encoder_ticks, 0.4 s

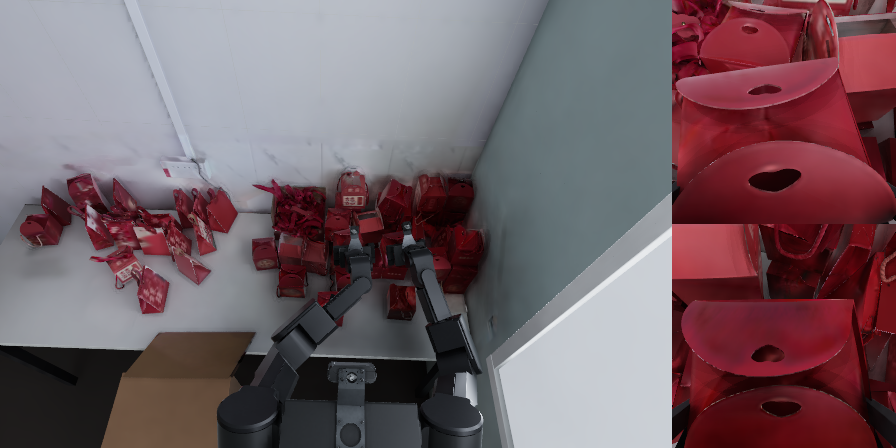R joints -40 19 25 -81 -30 -7 70, 608 -184 218, 65 17 -74, 25 -97 -1, 87. L joints 46 8 -48 66 10 54 -63, 607 -17 211, 75 11 -65, 14 -99 0, 89. Camera -113 43 1385, 57 0 -82, 3 -100 2
1590,2263,2334,1121,1707,1964,2843,87,2572,2144,1502,2795,2156,2665,1327,89

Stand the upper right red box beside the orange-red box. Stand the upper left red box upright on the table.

1593,2268,2333,1115,1708,1965,2840,82,2560,2124,1493,2836,2155,2662,1313,84
